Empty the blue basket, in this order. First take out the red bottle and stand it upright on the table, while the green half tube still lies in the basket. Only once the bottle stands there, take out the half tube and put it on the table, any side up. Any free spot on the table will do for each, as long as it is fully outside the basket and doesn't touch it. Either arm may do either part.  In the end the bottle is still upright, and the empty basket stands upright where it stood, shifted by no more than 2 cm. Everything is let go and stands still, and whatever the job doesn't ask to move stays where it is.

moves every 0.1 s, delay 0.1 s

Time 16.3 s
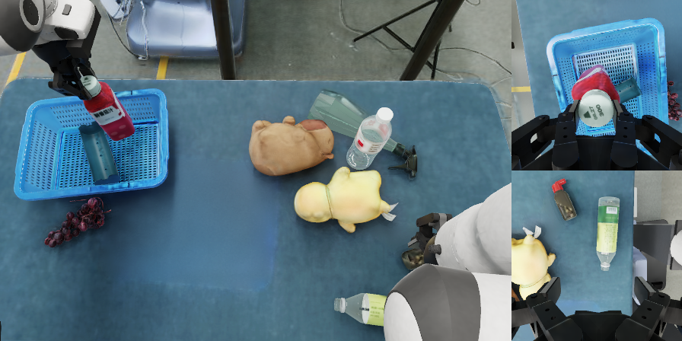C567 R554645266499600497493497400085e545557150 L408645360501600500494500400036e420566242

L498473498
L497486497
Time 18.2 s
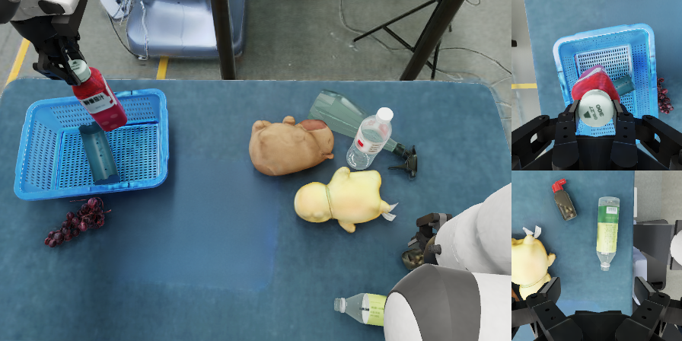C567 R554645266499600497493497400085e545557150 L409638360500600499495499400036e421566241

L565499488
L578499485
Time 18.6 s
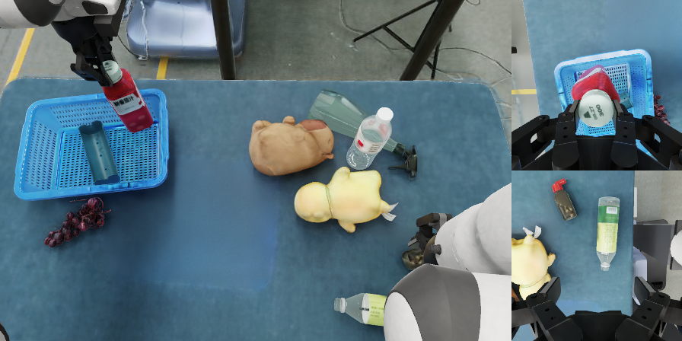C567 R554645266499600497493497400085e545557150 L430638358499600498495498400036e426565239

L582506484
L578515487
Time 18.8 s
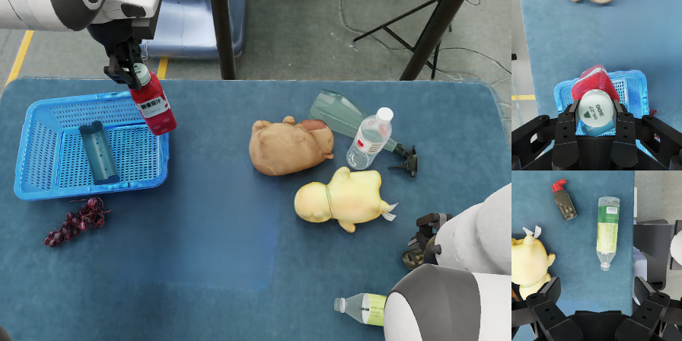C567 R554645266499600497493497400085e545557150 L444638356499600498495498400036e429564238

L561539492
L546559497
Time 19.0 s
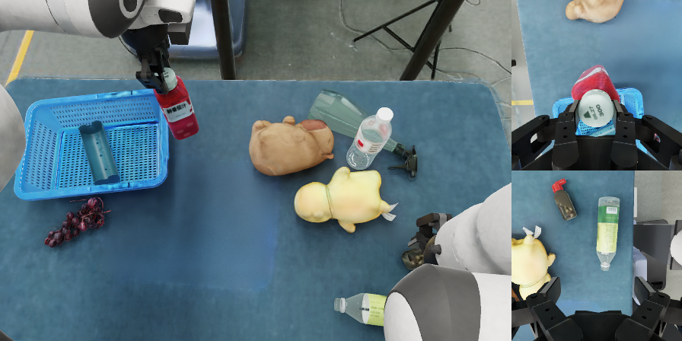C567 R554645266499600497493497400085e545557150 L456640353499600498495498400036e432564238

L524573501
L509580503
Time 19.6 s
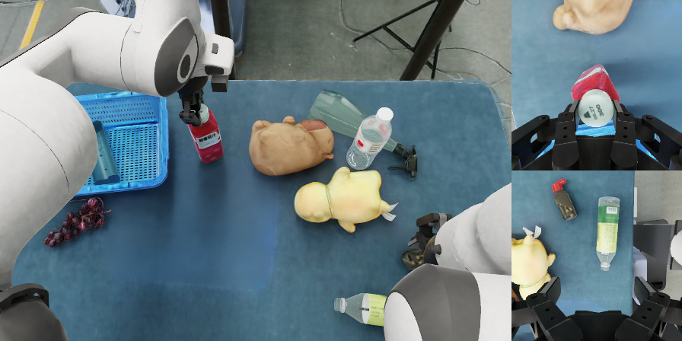C567 R554645266499600497493497400085e545557150 L462668352498600497495497400036e435568243

L500517504
L500516504
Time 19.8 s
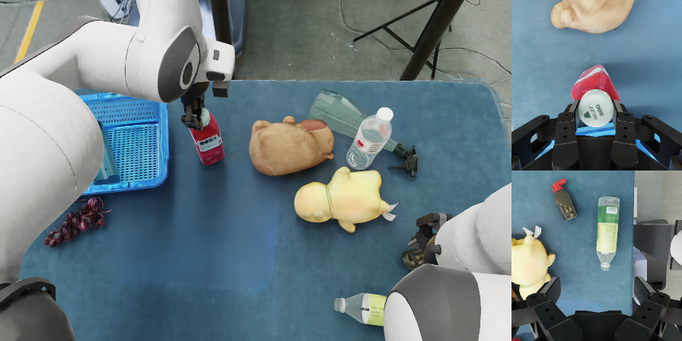C567 R554645266499600497493497400085e545557150 L462670353499600498495498400036e435569243

L499514504
L499512504
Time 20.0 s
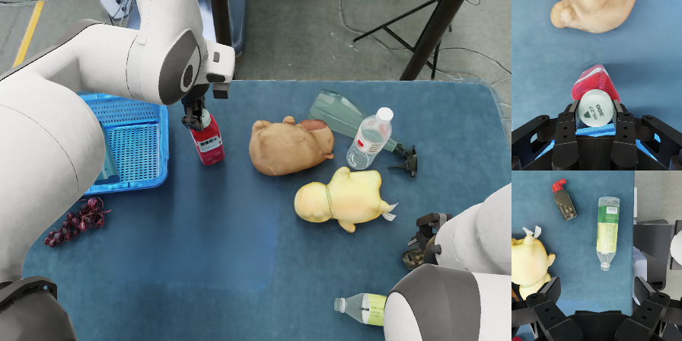C567 R554645266499600497493497400085e545557150 L462671353499600498495498400036e435569244

L500509504502499499536
L500508504502499499536
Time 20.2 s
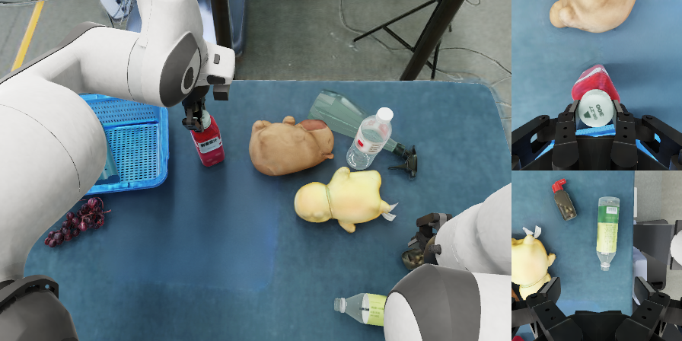C567 R554645266499600497493497400085e545557150 L462672353499600498495498400036e435569244

L500507504502500499536
L499506503501500499528
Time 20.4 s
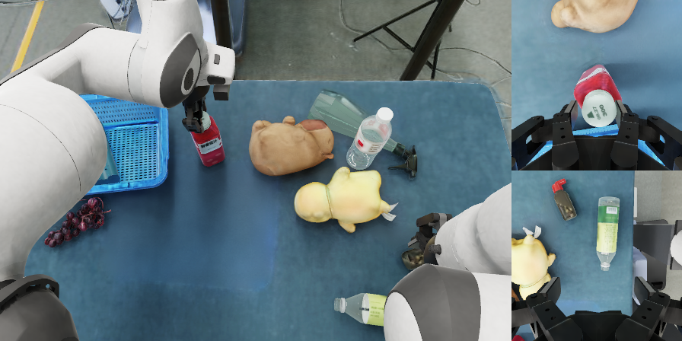C567 R554645266499600497493497400085e545557150 L462672354499600499495499400057e435569244

L499501497500500499515
L499494493
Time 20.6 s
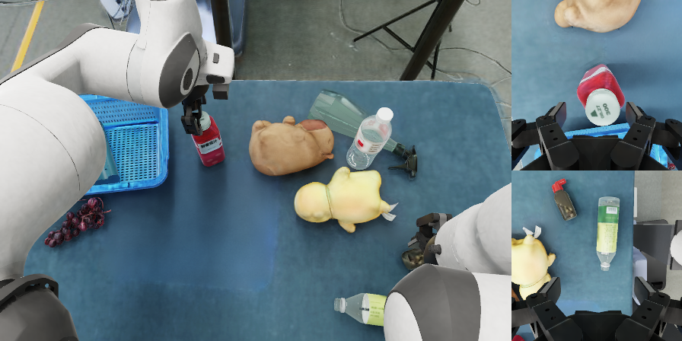C567 R554645266499600497493497400085e545557150 L461672354499600500495500400072e435569244

L497475491500505499500
L494456489500509499500
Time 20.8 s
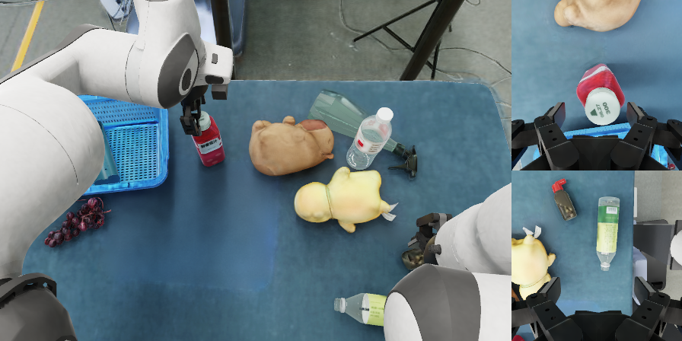C567 R554645266499600497493497400085e545557150 L461671354499600500495500400072e435569243

L470453488499519500500
L446457488499527500500
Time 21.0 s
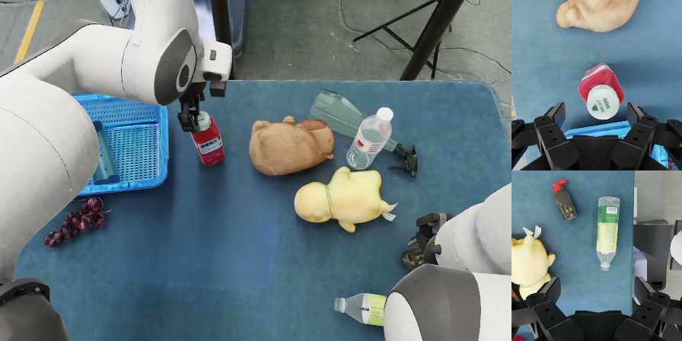C567 R554645266499600497493497400085e545557150 L460665354499600501489501401072e433567241

L425473489498531500505
L413490489498532500505
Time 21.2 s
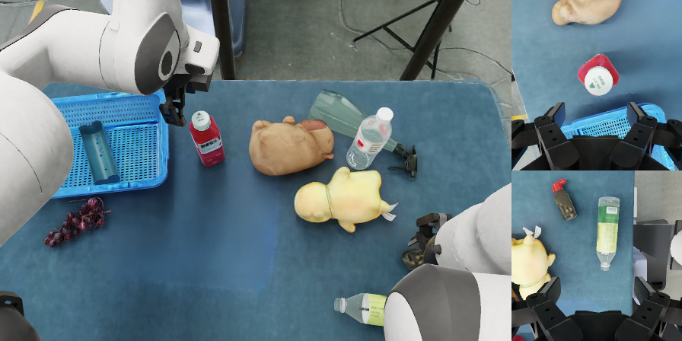C567 R554645266499600497493497400085e545557150 L450659354499600502475502403073e430565239

L411501486497532500506
L414505485497532500500
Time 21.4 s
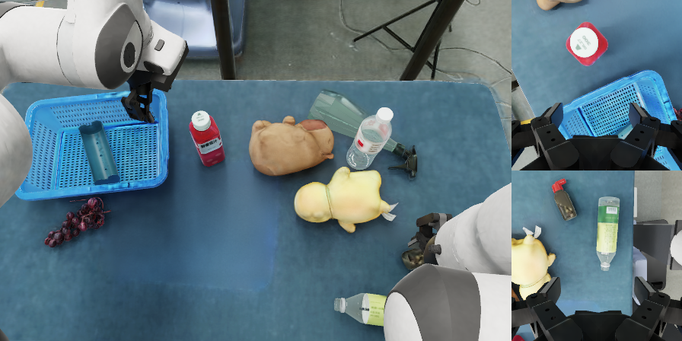C567 R554645266499600497493497400085e545557150 L435659354499600501460501408077e426564238

L419506486498532499500
L421505487499532499500
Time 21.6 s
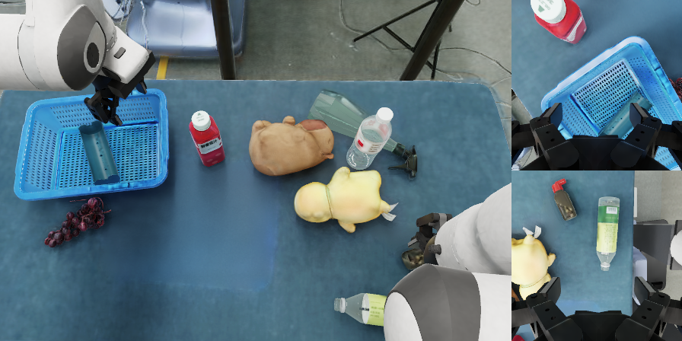C567 R554645266499600497493497400085e545557150 L421661353499600500446499416078e422564238

L425515489500534499500
L429526490500537499500
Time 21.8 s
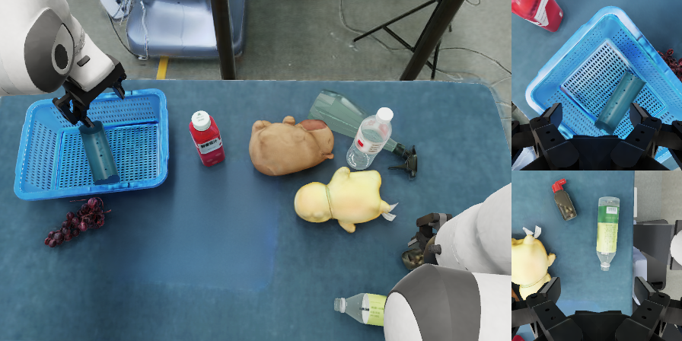C567 R554645266499600497493497400085e545557150 L408662352499600500433499425078e418564238

L447540492500536499506
L464552495499534499506
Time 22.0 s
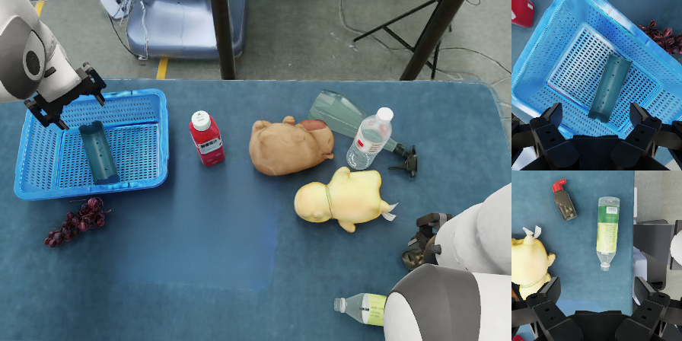C567 R554645266499600497493497400085e545557150 L397666350499600500421499439079e415564238

L484549498499526499506
L498542501499520499500
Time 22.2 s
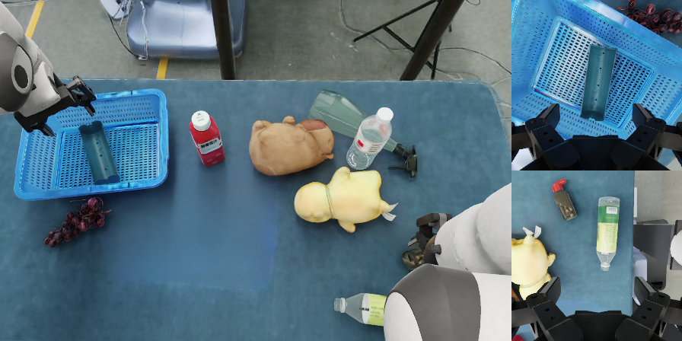C567 R554645266499600497493497400085e545557150 L391673349499600500413499451084e413566240

L505525503499513499500
L505511503500508499500
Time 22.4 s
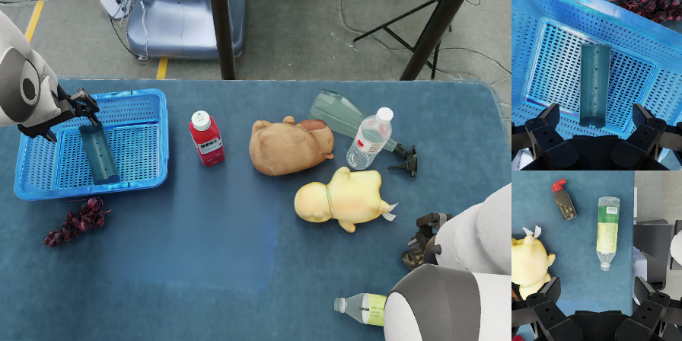C567 R554645266499600497493497400085e545557150 L392679349499600500410499457085e413567242

L503501502500505499500
L501498501500504499500
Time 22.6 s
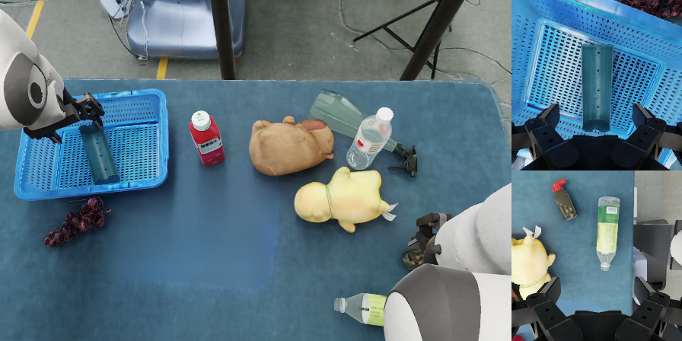C567 R554645266499600497493497400085e545557150 L392680349499600500409499458085e413568243

L500498501500503499500
L500498501
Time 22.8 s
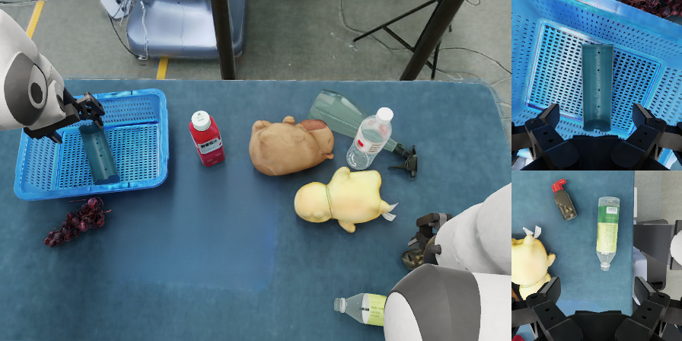C567 R554645266499600497493497400085e545557150 L392680349499600500409499459085e413568243

L500498501
L501498501
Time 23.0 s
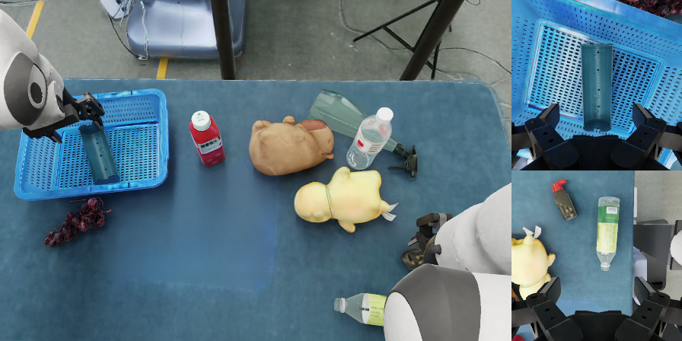C567 R554645266499600497493497400085e545557150 L392680349499600500408499460085e412568243

hold
hold
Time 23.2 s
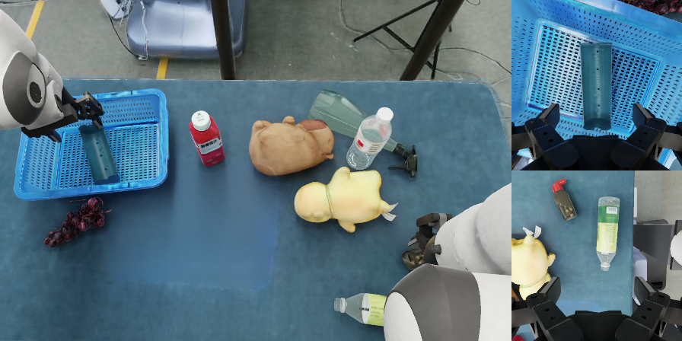C567 R554645266499600497493497400085e545557150 L392680349499600500408499461085e412568243

hold
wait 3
L500505501
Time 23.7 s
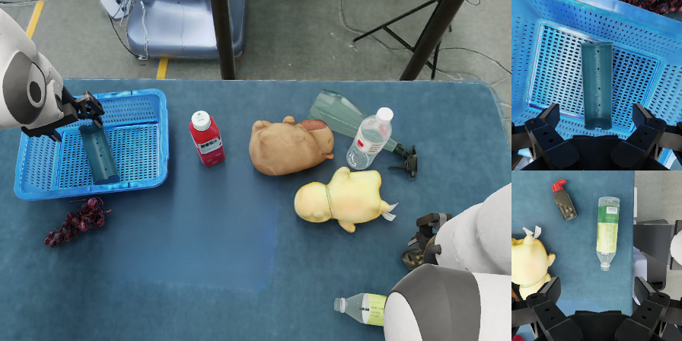C567 R554645266499600497493497400085e545557150 L392680349499600500408499461085e412568243

L499511503
L498527506
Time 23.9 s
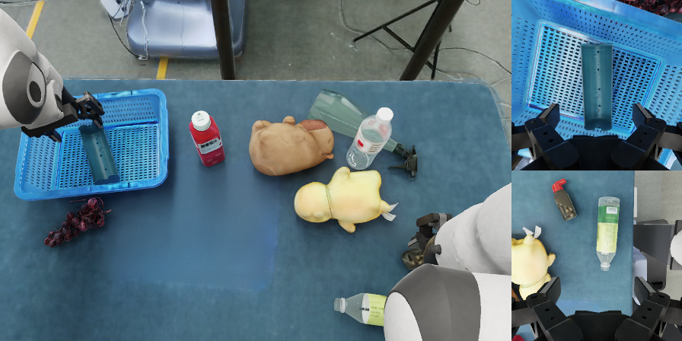C567 R554645266499600497493497400085e545557150 L392680349500600500408500461085e412568243

L497544508500499500500
L497561509
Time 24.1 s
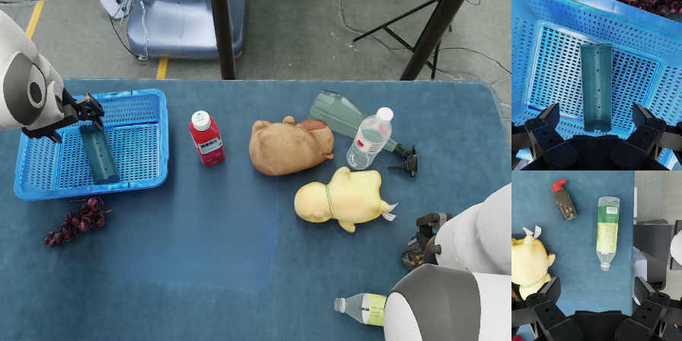C567 R554645266499600497493497400085e545557150 L392683349500600499408499461085e412569244

L497572509
L497566508
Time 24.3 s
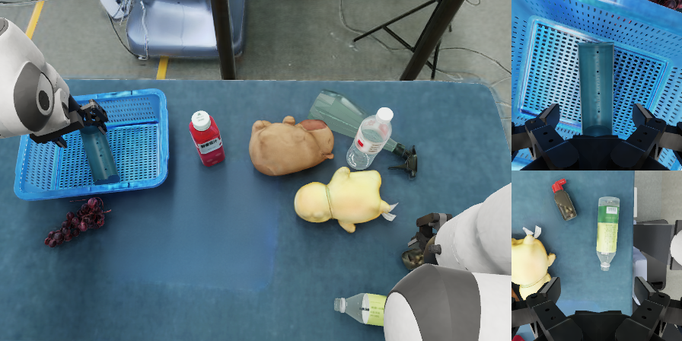C567 R554645266499600497493497400085e545557150 L392692349500600499408499460085e411573248

L498555507
L498539508
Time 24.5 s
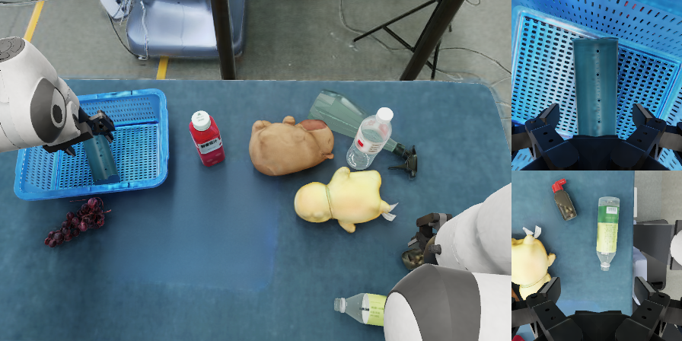C567 R554645266499600497493497400085e545557150 L392702349500600498408499460085e410576251

L498527509
L498520509
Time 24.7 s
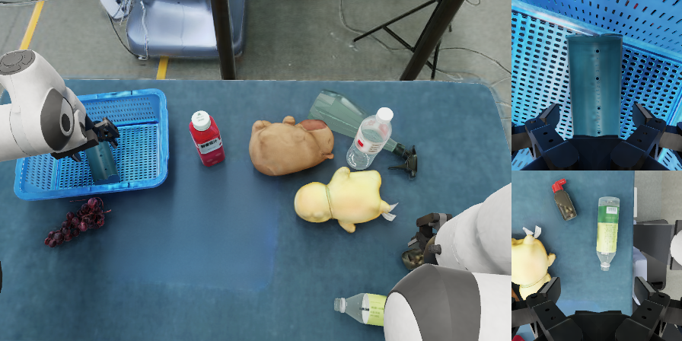C567 R554645266499600497493497400085e545557150 L392707349500600498408499460085e410579254

L498518508
L498514507502499500460
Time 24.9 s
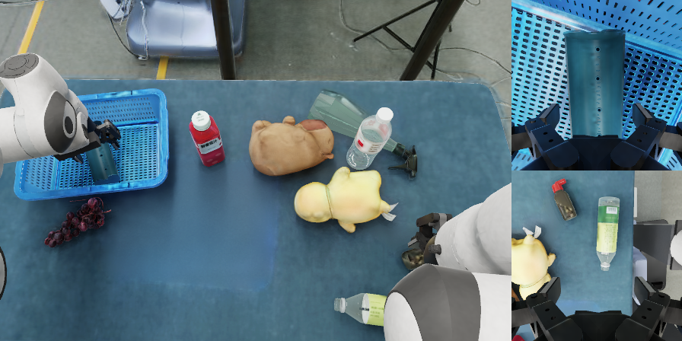C567 R554645266499600497493497400085e545557150 L392708350500600498408499460085e410580254

L499512507502499500460
L499509507502499500460
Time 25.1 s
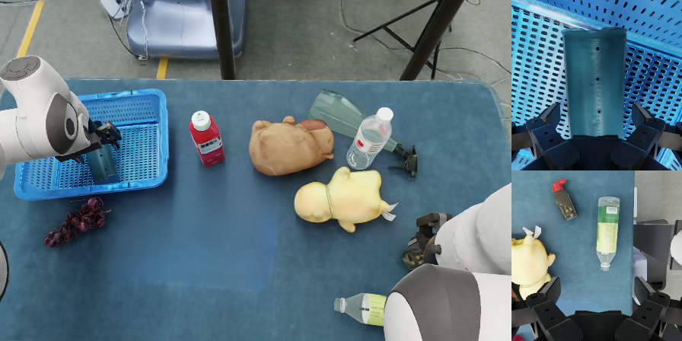C567 R554645266499600497493497400085e545557150 L391710349500600498408499460067e409581255

L499507507502499501460
L500506507502499501460
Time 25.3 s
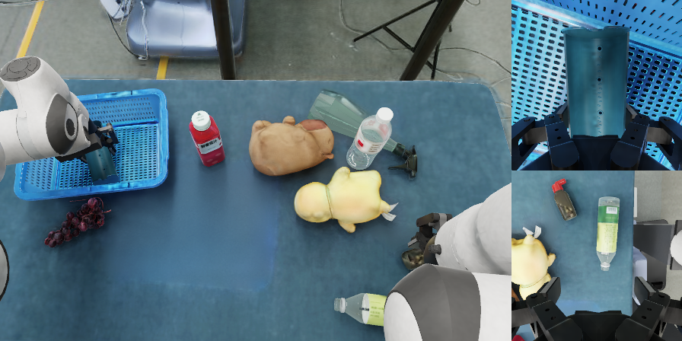C567 R554645266499600497493497400085e545557150 L391710350500600498408500460054e409581255

L500506507502499501460
L501500502502499501460
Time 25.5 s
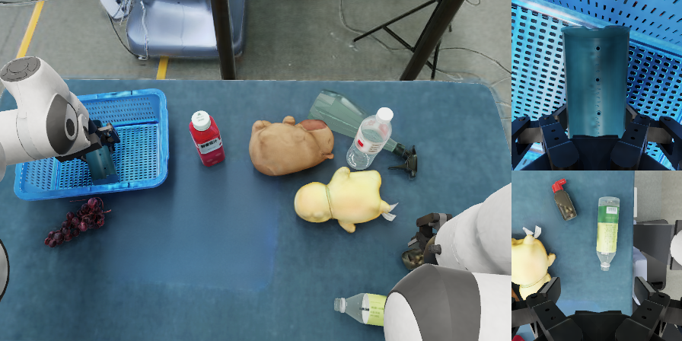C567 R554645266499600497493497400085e545557150 L391710350500600499408500460054e409581255

L502493497501499500460
L503476492
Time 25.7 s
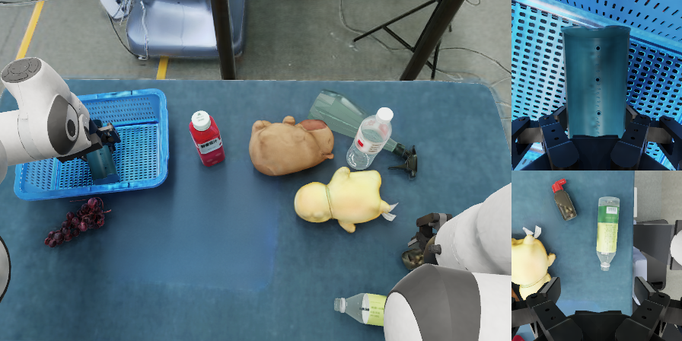C567 R554645266499600497493497400085e545557150 L391710351500600499408500460054e409581255

L504460487
L503436486
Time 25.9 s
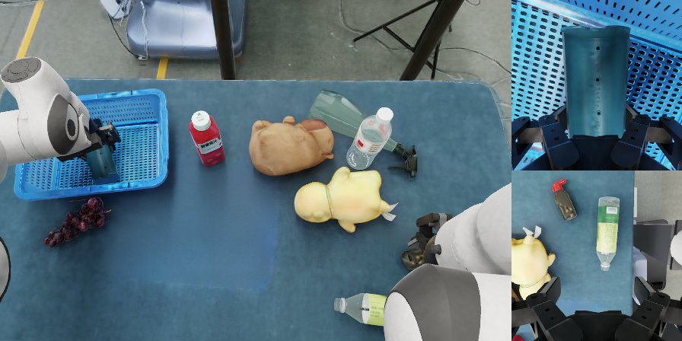C567 R554645266499600497493497400085e545557150 L391709351500600500408500460054e409580255

L503417484
L503412484
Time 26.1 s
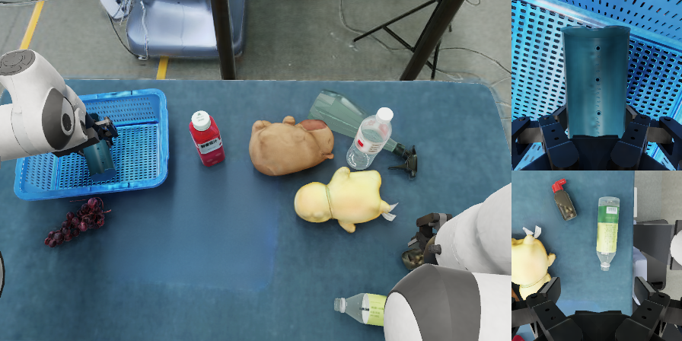C567 R554645266499600497493497400085e545557150 L391700352500600501408500460054e410577252

L503416485
L502437487
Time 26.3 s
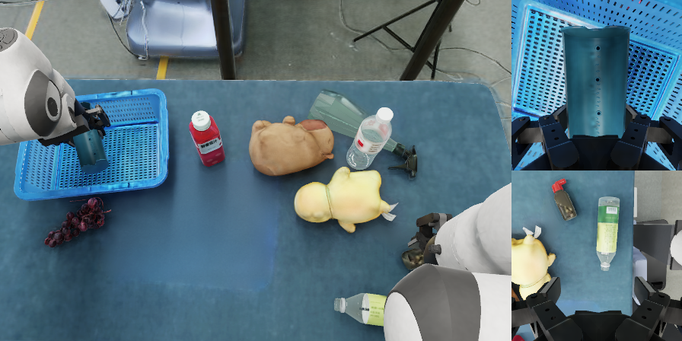C567 R554645266499600497493497400085e545557150 L391687352500600501408500460054e411572247

L502457489
L501478491
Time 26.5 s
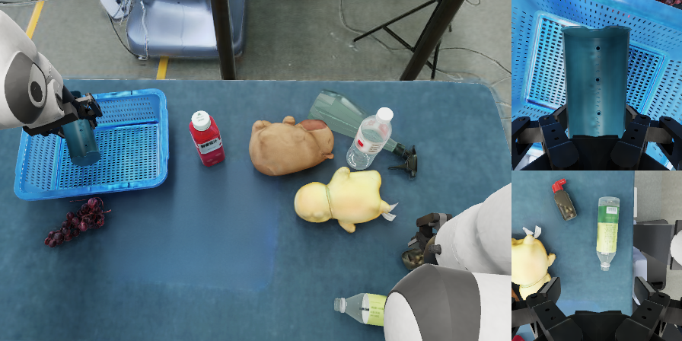C567 R554645266499600497493497400085e545557150 L391678352500600502408500460054e412569243

L501491491
L501497491
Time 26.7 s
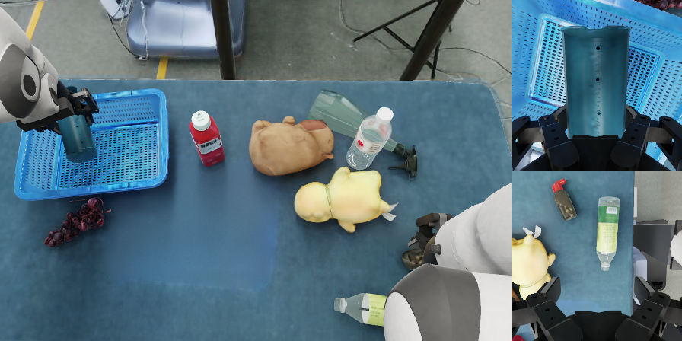C567 R554645266499600497493497400085e545557150 L391677352500600502408500460054e412568243

L501497491
L502497491
